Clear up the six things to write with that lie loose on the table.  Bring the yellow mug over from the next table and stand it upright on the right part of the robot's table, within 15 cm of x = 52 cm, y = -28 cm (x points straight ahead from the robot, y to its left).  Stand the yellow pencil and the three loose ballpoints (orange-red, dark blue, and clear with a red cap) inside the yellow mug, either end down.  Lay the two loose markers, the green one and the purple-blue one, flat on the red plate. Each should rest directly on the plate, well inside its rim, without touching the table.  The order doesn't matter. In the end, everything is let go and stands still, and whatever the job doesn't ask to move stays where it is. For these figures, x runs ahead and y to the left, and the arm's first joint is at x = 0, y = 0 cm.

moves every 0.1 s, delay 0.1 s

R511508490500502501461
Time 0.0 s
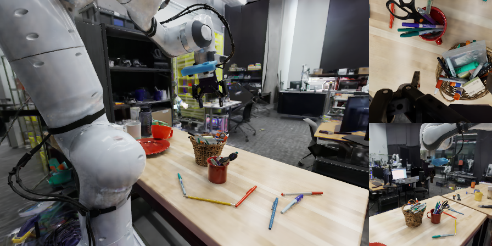C514 R531536436515599496418514555083e453459341

R522515480500503501461
R540528464501506502464
R555537452501508503474
R563544444502509503483
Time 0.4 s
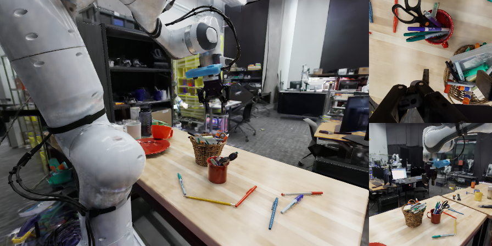C514 R537540430512599495420513559056e454458341

R565546442502509503493
R564546443502509503500
R563546445502508503500
R562545446502508503500
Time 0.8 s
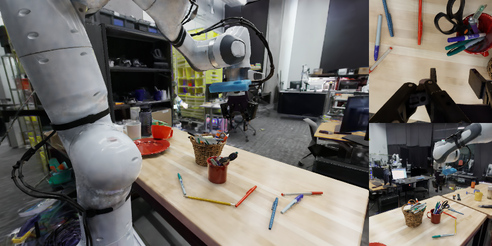C514 R557553412508600496427509567044e461459343

R563545447503509503500
R563545448503509504500
R565544449504509504500
R566541451504509504500
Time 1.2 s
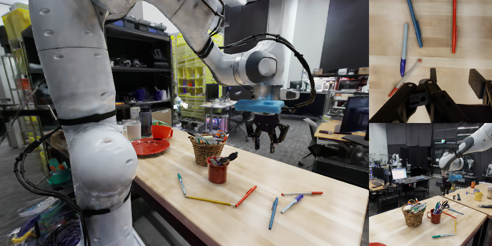C514 R574567395504600496434505575044e471460347

R566540453503509503500
R556533464502507502500
R545526474502505501500
R530515489
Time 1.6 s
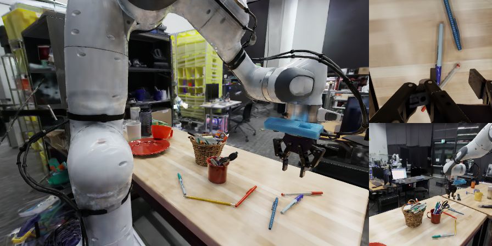C514 R589577381500600498441502581044e484463351

R518506497
R511499501
R507497502
R505497501
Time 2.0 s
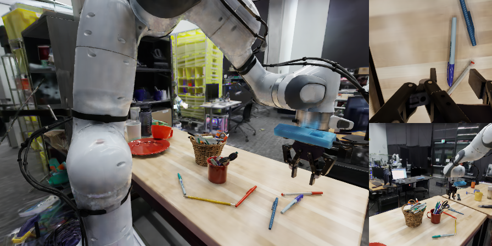C514 R595581378500600498443501582044e490466353

R504498501
R503499500
R502499499
R502500499
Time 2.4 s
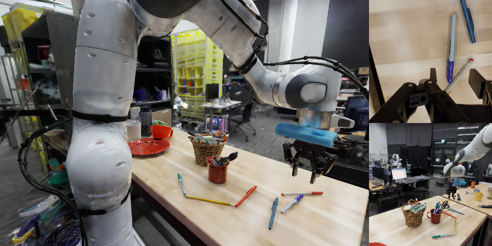C514 R596581378500600500442500582044e490466353

hold
hold
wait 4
R497512502
R494525504500499500500
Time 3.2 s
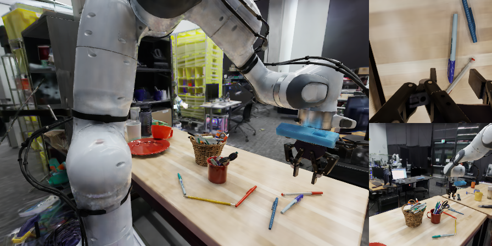C514 R597581378500600500442500582044e491466353

R490542505
R486555506
R486554504500499501493
R487548503500499501493
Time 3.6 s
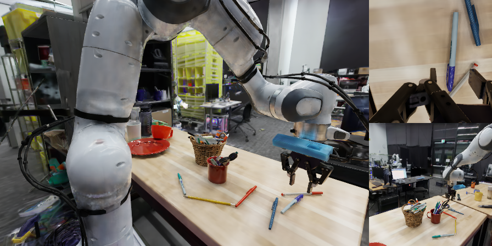C514 R595592379500600500442500581044e494468355

R490534501500499500493
R493522500
R494510500
R495503500
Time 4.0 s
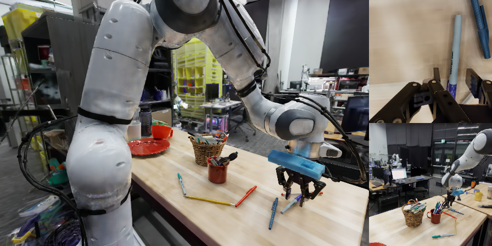C514 R594603380500600500441500581036e499471358

R495500500
R494499500
R494499500
R494499499
R494499499
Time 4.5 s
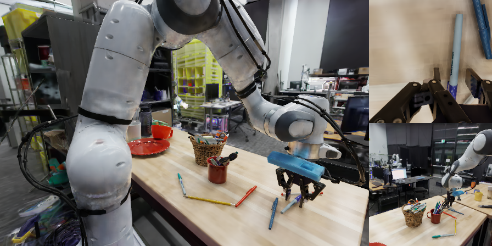C514 R594604380500600500441500581036e499472358

R495498499
R496497500
R497496500
R498496500
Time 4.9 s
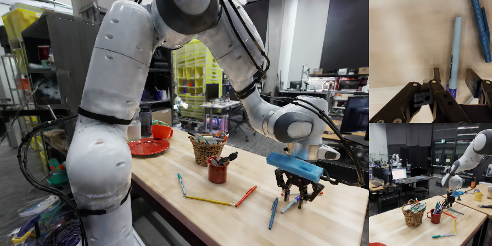C514 R593604380500600500441500581036e499472358

R498497500
hold
hold
hold
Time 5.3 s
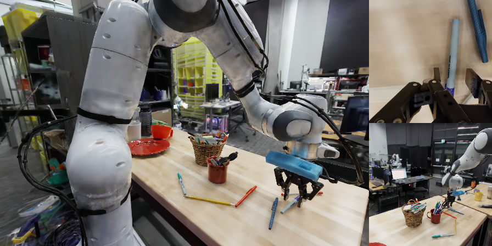C514 R592603380500600500441500581036e498471358

hold
hold
R501501500500500500464
R501501500500500500464
R501501500500500500467
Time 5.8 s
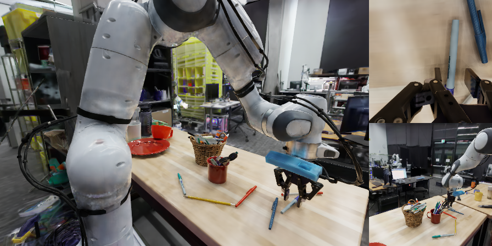C514 R592603380500600500441500581029e498471357

R501501500500500500477
R501501500500500500486
R501501500500500500491
R501501500500500500491
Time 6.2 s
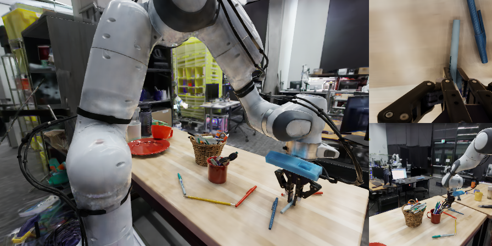C514 R592603380500600500441500581010e498470357

R501501500500500500491
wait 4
R501485500
R501469500
R494448505500499500491
R486431510499498501491
R469422520499495501491
R456420529498493501491
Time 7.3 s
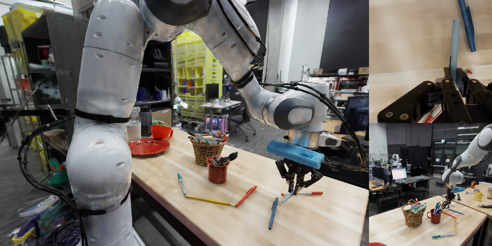C514 R592592383501600502440499580010e492467355

R446423536497492501491
R439427537497492501491
R436433536496492500491
R435437534496492500491
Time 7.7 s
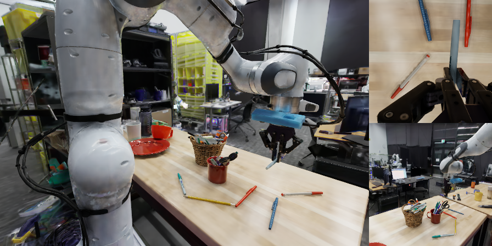C514 R580570396500600503432497573010e478461350

R432445535496491500491
R431451537496490500491
R429460540496490499491
R429467542496490499491
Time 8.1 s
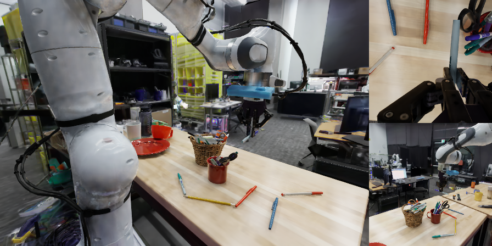C514 R561553411499600503423497564010e465459345

R427476543496490499491
R427482544497489499491
R427489546497489500491
R426493547498490500491
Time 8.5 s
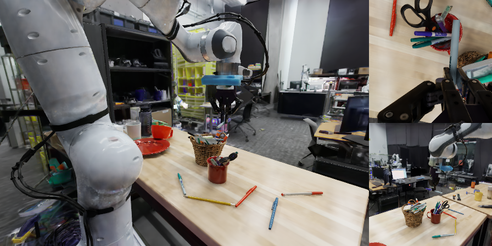C514 R540546427500600502414499552010e457458343

R427496548498490500491
R427497548498490500491
R428500549498490500491
R430502552499490500491
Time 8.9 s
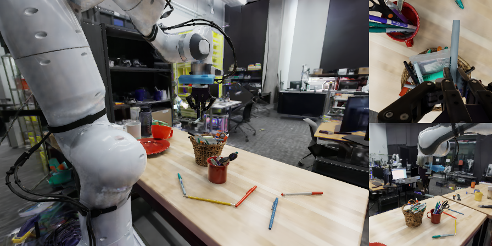C514 R517546444500600501408500539010e454459343

R433508555499490501491
R436514559499490501491
R439523561499490501491
R440530562499490501491
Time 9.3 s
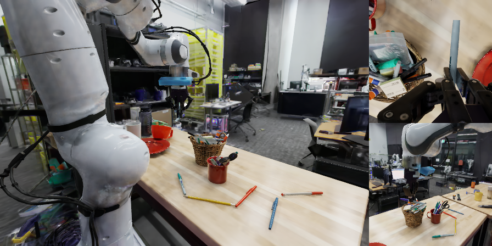C514 R495548459500600501403500525010e455459348

R442537561499490500491
R445542559499491499491
R448548557498491499491
R450552556498491499491
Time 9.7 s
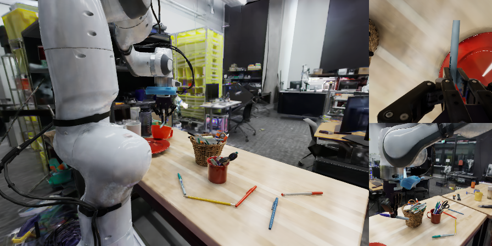C514 R475560474499600501401499513010e460461360

R454554554499492499491
R456554553499493498491
R466544545499495498491
R474534537499497498491
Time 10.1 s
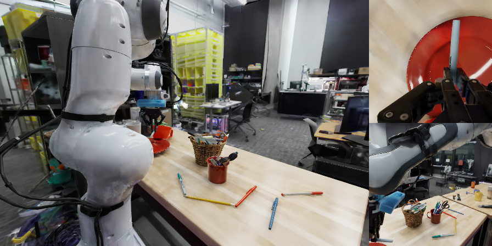C514 R460575487498600500400498501010e465466375

R487519526
R497508517
R502501511500502497491
R504498508500502497491
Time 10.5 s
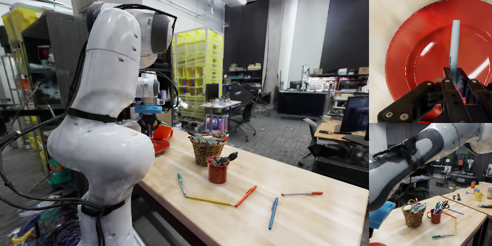C514 R454583493497600500400497498010e468471384

R504498506500502496491
R503499504500502496491
R502500503499502497491
hold
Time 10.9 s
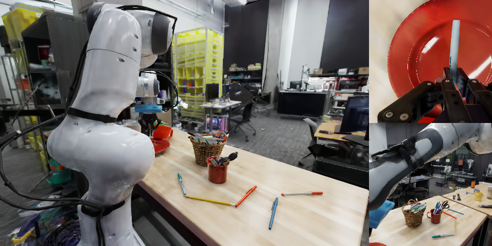C514 R454582495499600501400499499010e468471384

R502501500
R503501499
R502500499
hold
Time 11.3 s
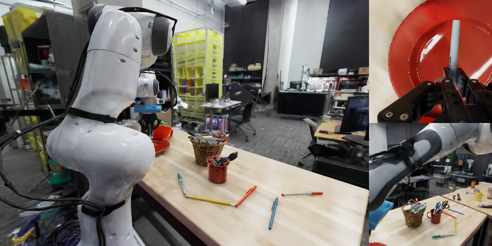C514 R455582495500600500400500500010e468472385

hold
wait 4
R498510504
R496521509
R494535515
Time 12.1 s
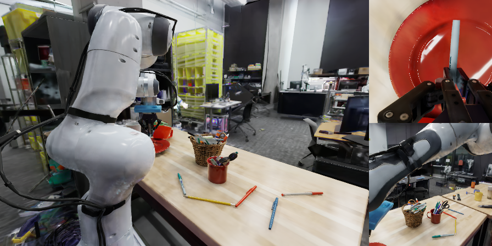C514 R455583495500600499400500500010e468473386

R492546521
R493547520
R495545517
R497533512503500502491
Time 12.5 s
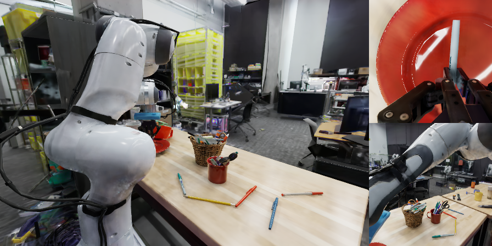C514 R453594498501600497400501500010e469478392

R499523510503500501491
R499511508503500501491
R499504507
R498501506
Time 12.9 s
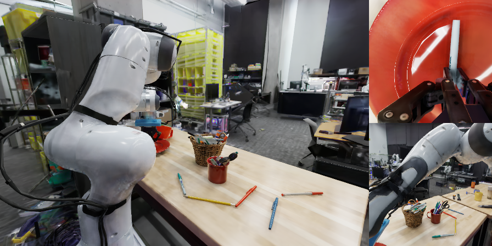C514 R453602499500600497400500499010e470481396

R498501506
R498502505
R499502504
R500502502
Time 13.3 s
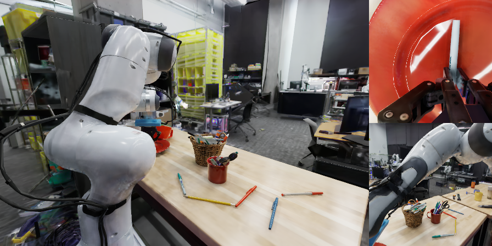C514 R453602500500600499400500499010e470481396

hold
hold
hold
hold
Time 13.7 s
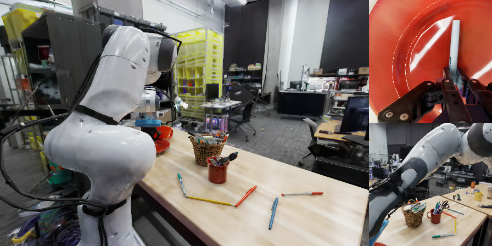C514 R453602501500600500400500499010e470482397

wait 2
R500500498500500500515
R500500498500500500515
R500500498500500500515
R500500499500500500506
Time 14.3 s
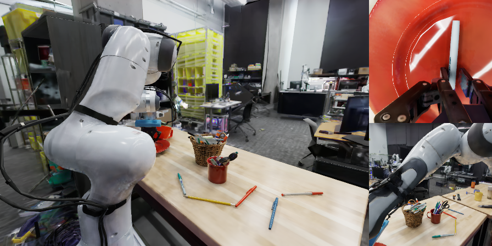C514 R453602501500600500400500499021e470482397

hold
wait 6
R500483500
R500468500
R504450493
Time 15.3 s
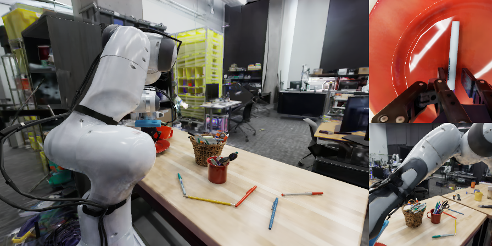C514 R453602501500600501400500499025e470481396

R506438485
R516447461498498501520
R526461440497495502520
R536479419497494502517
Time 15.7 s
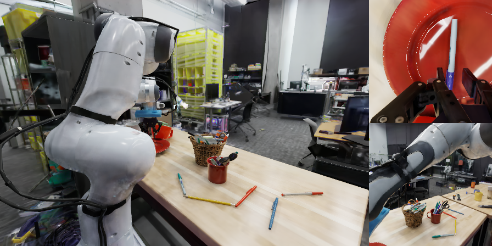C514 R456587499501600503400501500032e468475388

R541489407497493501508
R541493404499493501500
R540493404500493501500
R539493405501493500500
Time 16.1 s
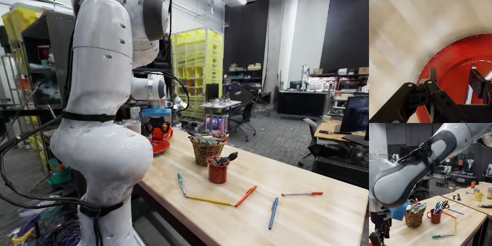C514 R469584477500600499400500495045e465465372

R540492407501493500500
R540491409502493500500
R540491411503493500500
R540491413503493500500
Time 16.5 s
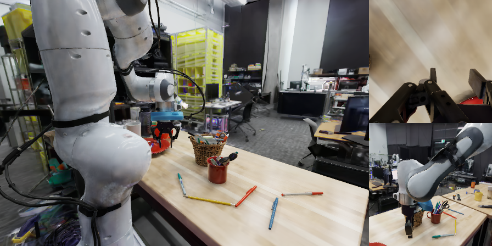C514 R482584451500600497400500490045e457460353

R539491414503493500500
R537491418503493500500
R534491421503493501500
R525492436503494501500
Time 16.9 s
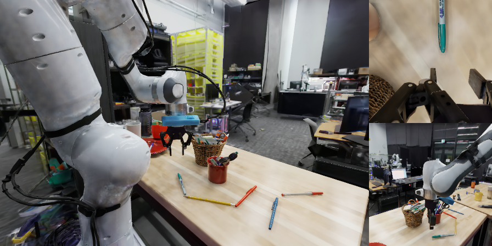C514 R496583427501600498401500486045e449459337

R518492450502494501500
R508493469501495500500
R503493483500495500500
R500494491499496500500
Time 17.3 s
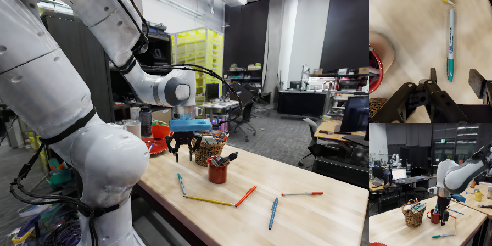C514 R502582413500600501401500483045e443461327

R500495494499496500500
R501495495499497500500
R501495495499497500500
R501495496
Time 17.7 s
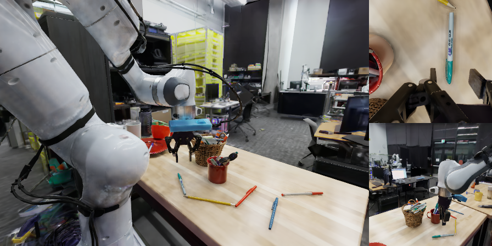C514 R502582412500600501402500482044e442462325

R501496497
R501498499
hold
hold
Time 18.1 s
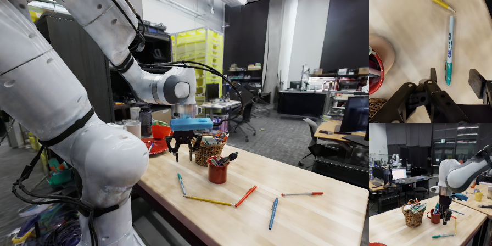C514 R502581411500600500402500480044e441462324

hold
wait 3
R498513500
R497525499
R495543498500499501500
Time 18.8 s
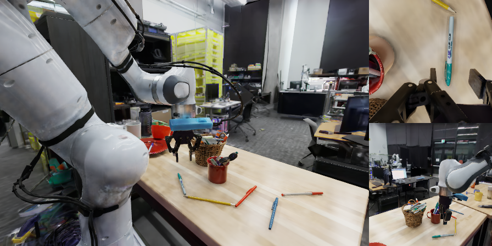C514 R502581411500600500402500480044e441462325

R495556499
R495557500501499501493
R494553501501499501493
R495540504501500501494
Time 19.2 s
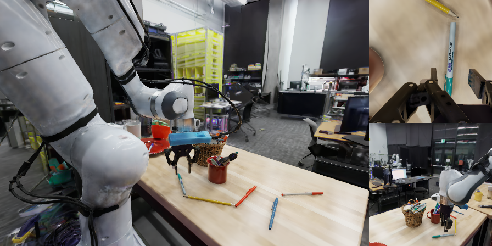C514 R501594409501600499402500479040e445460331

R496530506
R498518507
R499511507
R499506506
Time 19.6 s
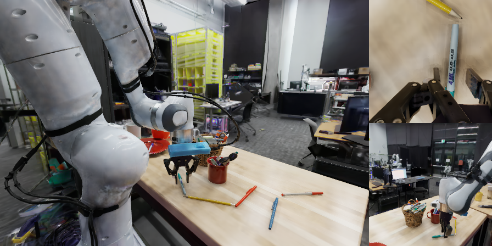C514 R500602408500600498402499478037e451459338

R499503506
R499503506
R499503506
R499503505
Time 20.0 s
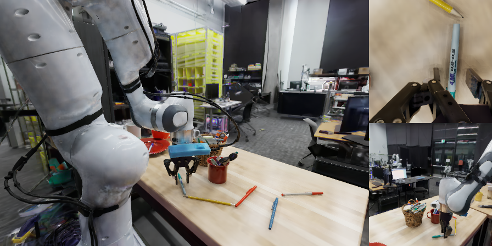C514 R500603409500600499402500478037e452459339

R498503504
R497502503
R497501502
R498500501
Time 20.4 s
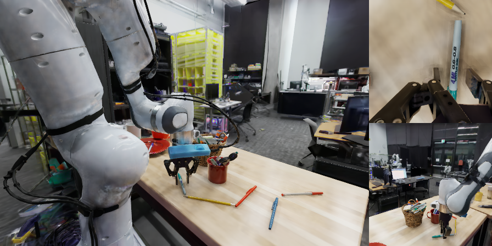C514 R500604410500600500402500479037e453459340

hold
hold
hold
hold
R501499500500500500463
